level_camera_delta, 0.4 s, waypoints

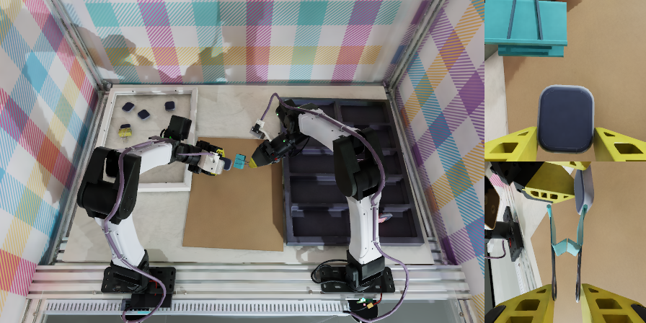R 30 851 490, -77 55 -32, 35 78 51, 17. L -79 889 522, 73 66 16, -29 51 -81, 38. Camera 960, -1 86 51, 100 1 0

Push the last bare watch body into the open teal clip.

R499499503501500501483 L507465509512501491488
